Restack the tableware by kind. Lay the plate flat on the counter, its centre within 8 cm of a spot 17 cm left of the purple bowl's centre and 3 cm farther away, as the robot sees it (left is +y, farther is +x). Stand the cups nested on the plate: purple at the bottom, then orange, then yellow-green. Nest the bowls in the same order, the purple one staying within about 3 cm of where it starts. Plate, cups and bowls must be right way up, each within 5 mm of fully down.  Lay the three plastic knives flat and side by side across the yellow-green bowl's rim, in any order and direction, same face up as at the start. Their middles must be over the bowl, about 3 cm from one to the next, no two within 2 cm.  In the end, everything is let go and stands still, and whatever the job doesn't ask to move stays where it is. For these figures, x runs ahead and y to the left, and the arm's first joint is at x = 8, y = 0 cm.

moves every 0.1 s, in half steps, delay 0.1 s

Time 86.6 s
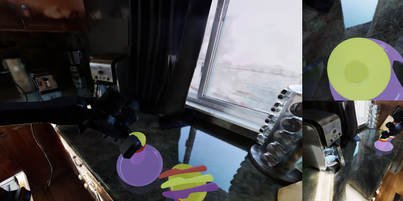C528 R488592339555576535554500416087

hold
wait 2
R500488500
R500476500
R500470500
R499480499
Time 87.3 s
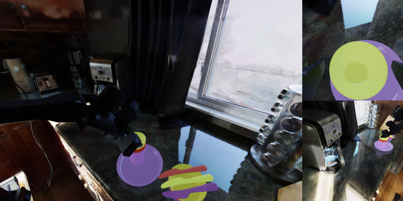C528 R488588339555576535554500416085

R500486500
R500490500
R500492500
hold
hold
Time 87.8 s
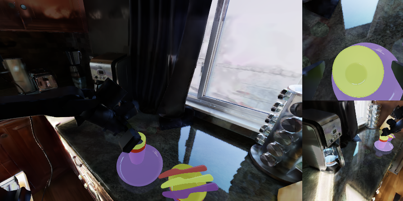C528 R488585339555576535554500416085

hold
R493490493501500499500
R472466480504500493500
R447440466508500485500
R430432458509500481500
R433440458508502483500
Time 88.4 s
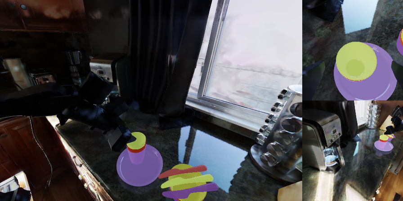C528 R481577334560570538554500416085

R453462471507502490500
R480486487
R496500496
hold
hold
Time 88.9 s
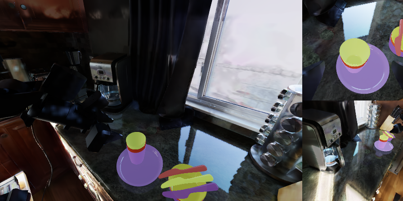C528 R474570329565565540553499415085

hold
hold
hold
hold
hold
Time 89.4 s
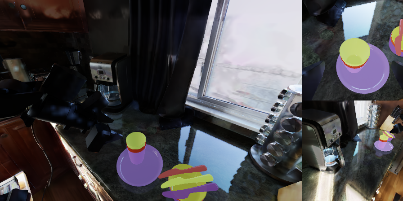C528 R473570329565565540553499416085

hold
hold
hold
hold
hold
